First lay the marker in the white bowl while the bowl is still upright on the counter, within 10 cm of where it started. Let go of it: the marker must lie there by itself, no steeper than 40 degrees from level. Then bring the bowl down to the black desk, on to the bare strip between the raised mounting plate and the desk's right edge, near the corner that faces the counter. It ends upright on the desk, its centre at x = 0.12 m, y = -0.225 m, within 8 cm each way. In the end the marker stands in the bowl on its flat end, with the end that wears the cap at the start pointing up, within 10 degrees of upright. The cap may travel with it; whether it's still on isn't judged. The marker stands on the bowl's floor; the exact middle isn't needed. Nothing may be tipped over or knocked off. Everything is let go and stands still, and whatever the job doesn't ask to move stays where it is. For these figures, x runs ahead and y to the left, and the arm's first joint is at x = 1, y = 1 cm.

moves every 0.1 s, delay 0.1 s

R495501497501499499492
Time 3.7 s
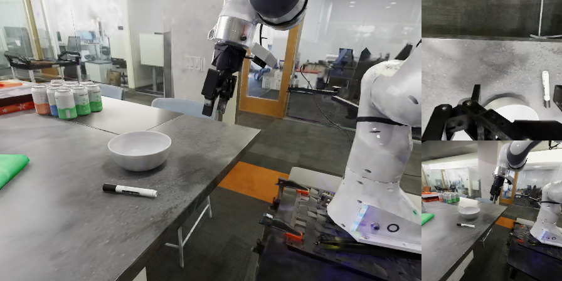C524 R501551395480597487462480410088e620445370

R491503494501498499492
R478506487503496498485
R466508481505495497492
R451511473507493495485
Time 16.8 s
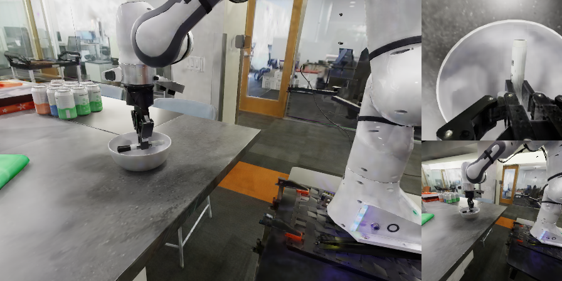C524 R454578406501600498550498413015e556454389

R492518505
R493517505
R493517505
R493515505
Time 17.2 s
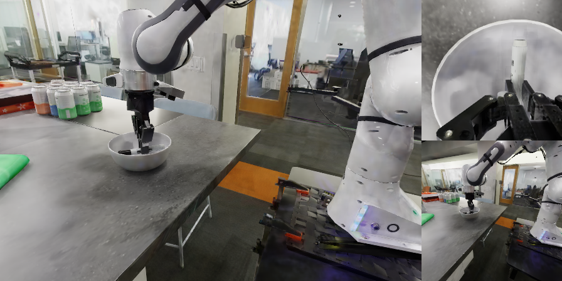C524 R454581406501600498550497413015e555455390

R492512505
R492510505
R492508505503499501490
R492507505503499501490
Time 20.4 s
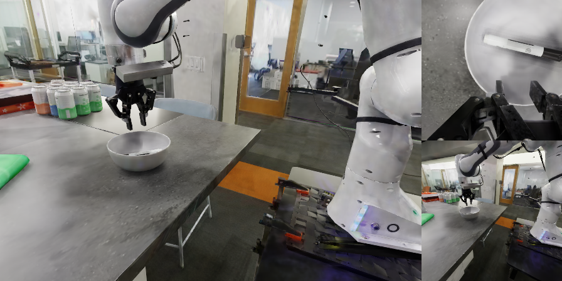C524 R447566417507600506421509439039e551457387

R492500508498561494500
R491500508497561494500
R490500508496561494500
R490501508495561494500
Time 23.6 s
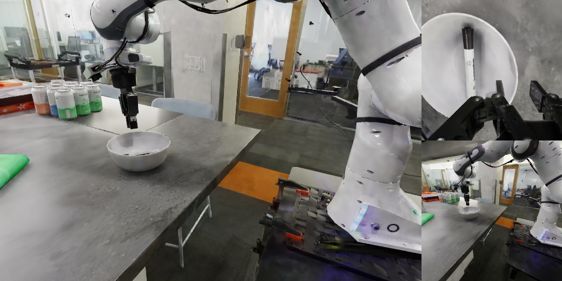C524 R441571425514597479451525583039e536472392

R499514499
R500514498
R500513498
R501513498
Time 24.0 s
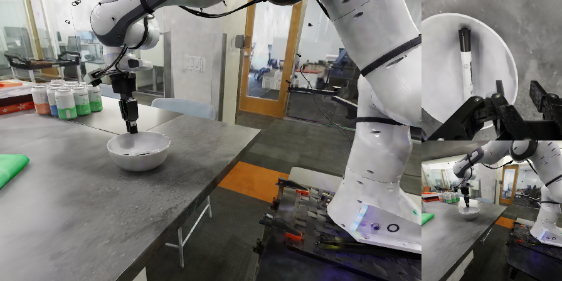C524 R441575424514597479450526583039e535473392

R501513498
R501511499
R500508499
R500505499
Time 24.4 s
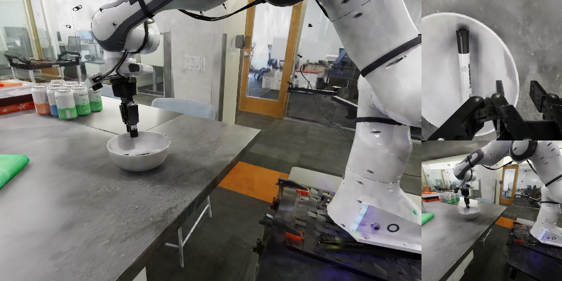C524 R441577424514597479450526583039e535473392

R500504499
R500503499
R500503499
R501502499
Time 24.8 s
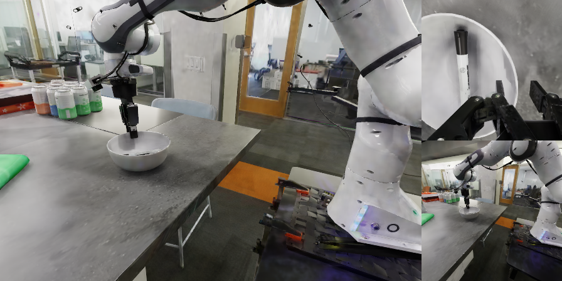C524 R440578424514597479450525583039e535473392

R502500498
R503498498
R502496498
R502496498
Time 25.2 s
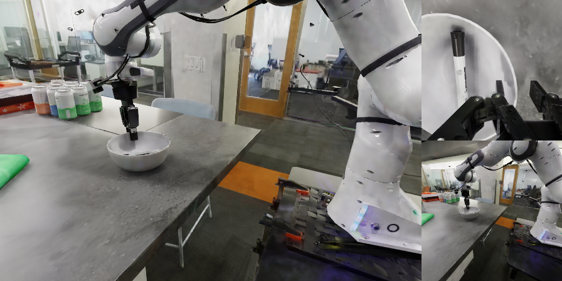C524 R440580424512597480450524583039e535473392

R501497499
hold
hold
R500502502
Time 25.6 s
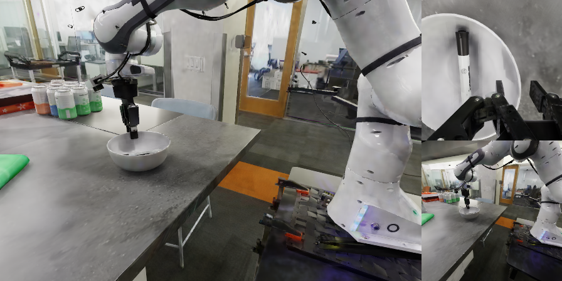C524 R441578423512597480450524583039e536472392

R500502502
R499501502
R499501502
R499501502
R499501502
R499501502
R499501501
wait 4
R499501501500499500461
R499501501500499500461
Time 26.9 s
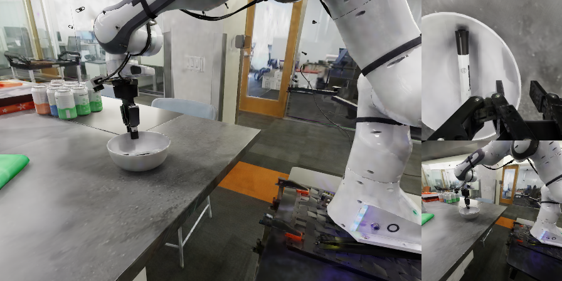C524 R441578424512597480450524583037e536472392

R499501501500499500464
R498500501500500500475
R498500501500500500485
R498499501500500500495
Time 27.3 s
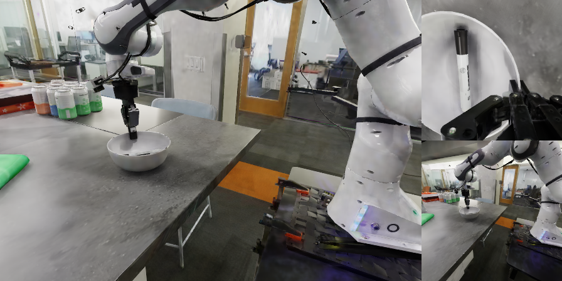C524 R441579424512597480450524583005e536472392

R499500501500500500495
R499500501500500500495
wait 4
R501497500
R501494500
R504488501
R508482501
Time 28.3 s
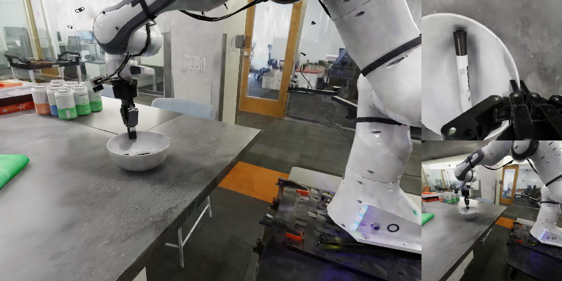C524 R440578424512597480450523583005e536472392

R517473502
R525465502
R540458503499501499495
R555455503499502499495
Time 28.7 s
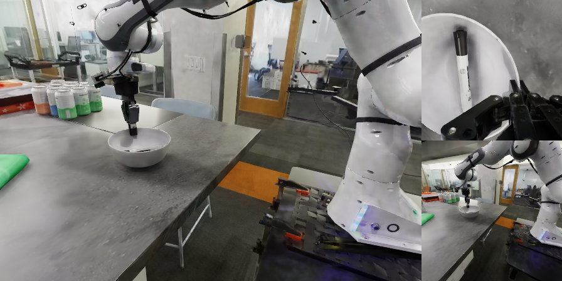C524 R441576427511598481450522584005e537470392

R572460504499504498495
R584465504498506498495
R594475504498508499495
R599482504498510500495
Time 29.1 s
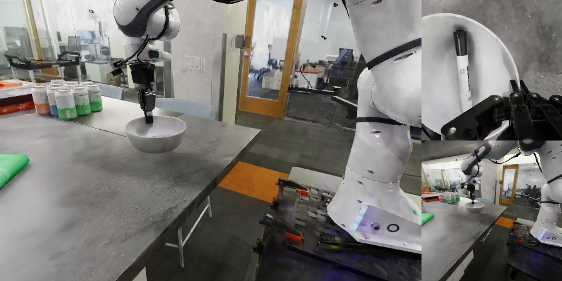C524 R455567432511597480455523586005e547461391

R601489504499511501495
R603493503499512502495
R602495503500513502495
R601495502500514502495
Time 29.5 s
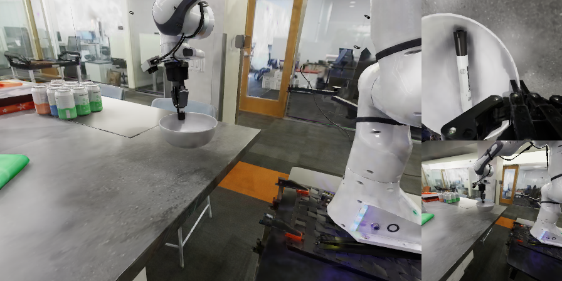C524 R480566439510597478466524591005e563451391

R599495501500514502495
R597494500500515502495
R595495500500515503495
R594495501501515503495
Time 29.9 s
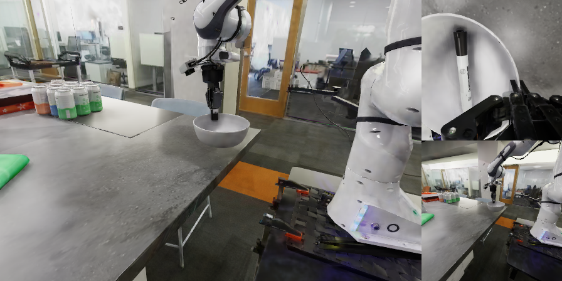C524 R510568446508597476480525595005e582445390

R592495501501515503495
R590496501501515503495
R587497500501515503495
R585498501502514503495
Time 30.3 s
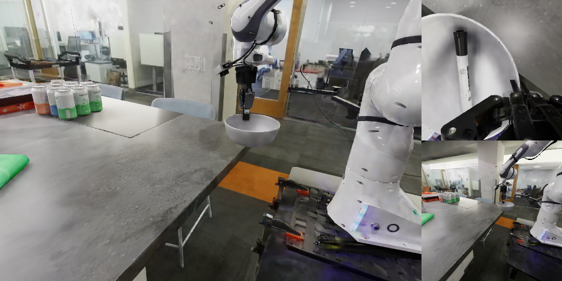C524 R534568451505597475493525597005e596443387

R581502501502513503495
R577505501502511503495
R571511501502509504495
R567516502502506504495
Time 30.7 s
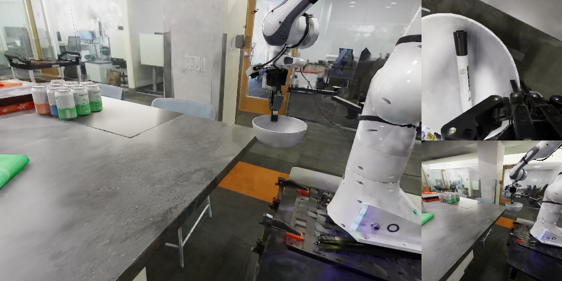C524 R560570456501597475507525597005e608443383

R563522502502503503495
R560526502
R555530502
R552534503
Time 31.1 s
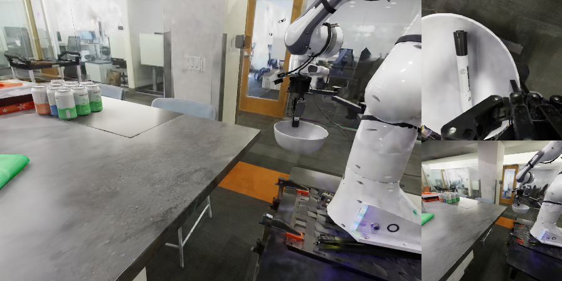C524 R580576459498597476512524596005e612443382

R546537503
R541539503
R530541500
R521543499
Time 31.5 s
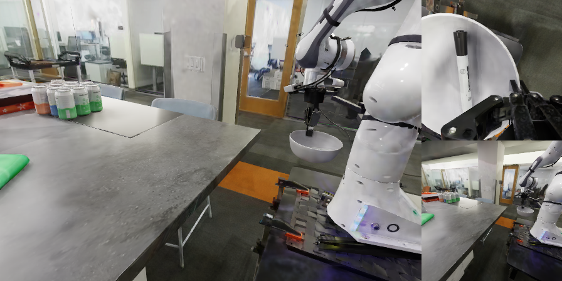C524 R596587463498597478512522597005e606444389

R511542497
R504541495
R500535494
R497530494
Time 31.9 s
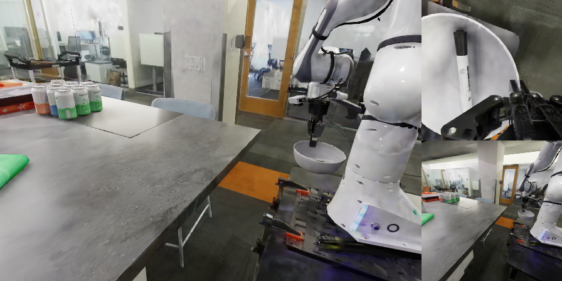C524 R600597463497598478512522597005e596445399

R496522495
R494516496
R494509496
R494504496
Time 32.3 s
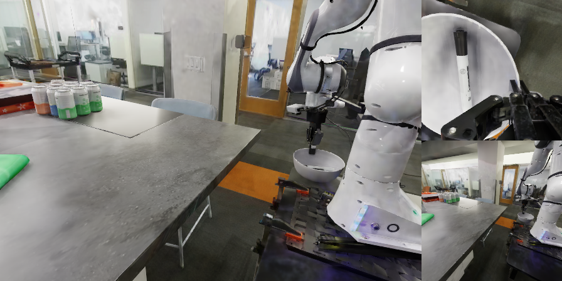C524 R601604463499597477511523597005e586448406

R494501495
R493500495499500503495
R493499494499500503495
R493499494499500503495
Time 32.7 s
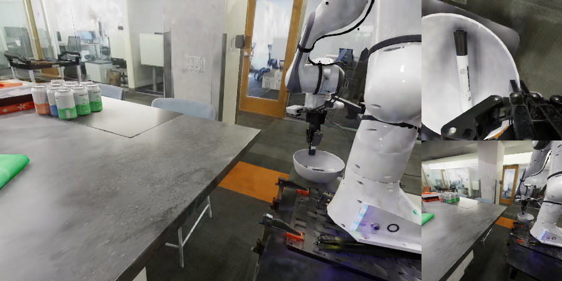C524 R601605463500597477511523597005e585449407

R494499493499500503495
R495499494
R496499494
R496498494
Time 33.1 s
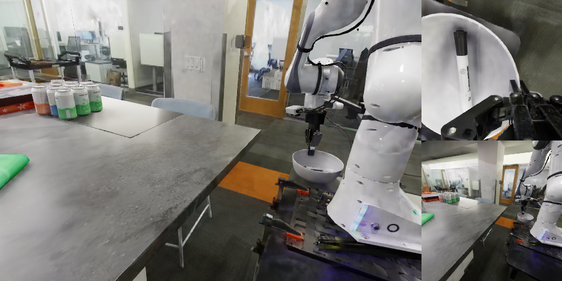C524 R600605463499597477510523597005e585449407

R496498495
R496497497
R497498498
R499498499
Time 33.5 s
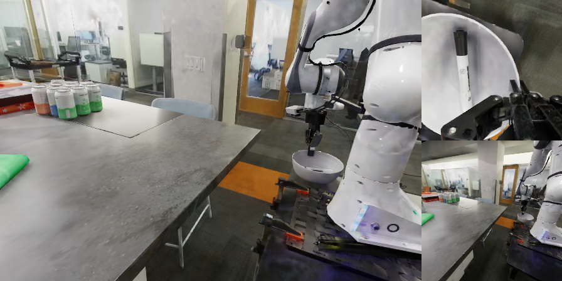C524 R599605462498597477510524597005e586449406

hold
hold
R502501500
R502501500
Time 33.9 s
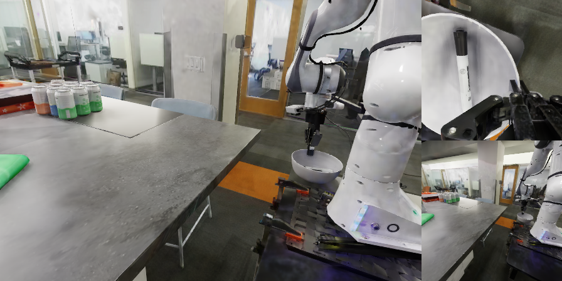C524 R599605462497597477510524597005e586448406

R502501500
R502501501
R502501501
R502501501
R502501501
R502501501
R502501501
R502504501
R502507501
R502508501
R500510502
R499511504
R499511505
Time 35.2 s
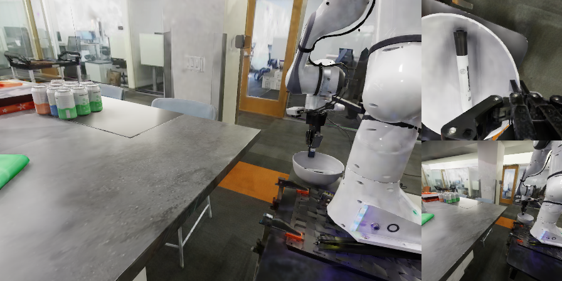C524 R599606460497597475510525596005e585449407

R500512507
R501513507
R501512508
R501513507
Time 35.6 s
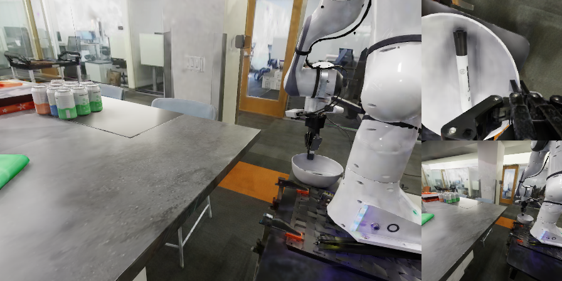C524 R599608460496597474510526596005e583450409

R500500500500500500495
hold
hold
hold
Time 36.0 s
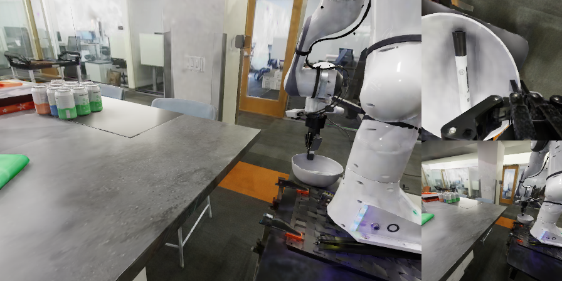C524 R599608460495597475510526596005e583450410

R500500500500500500529
R500500500500500500529
R500500500500500500527
R500500500500500500517
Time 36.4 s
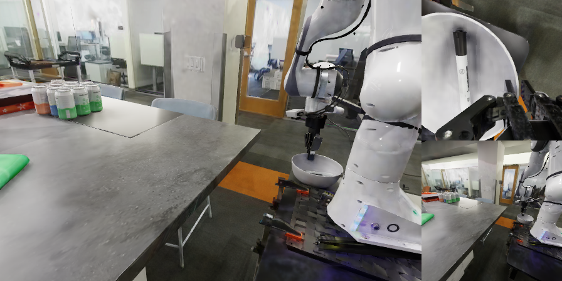C524 R599608460495597474510526596027e583450410

R500500500500500500507
hold
hold
hold
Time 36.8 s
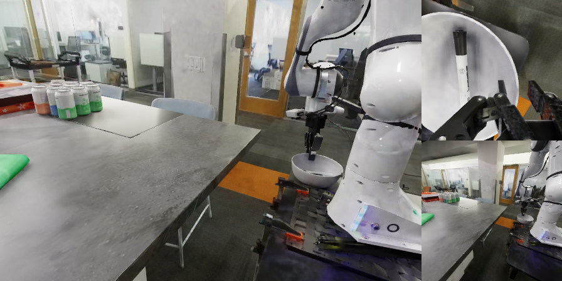C524 R599608460495597474510526596034e583450410

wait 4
R500496501
R500493502
R500483504
R499475506501500499500
R494469503502500497500
R488466498504500495500
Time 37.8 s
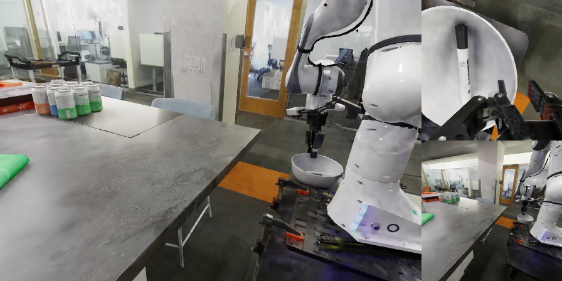C524 R601604461499596474508526596034e587448406

R480472485507500492500
R472479472509499489500
R465486460510498487500
R461491456512497486500
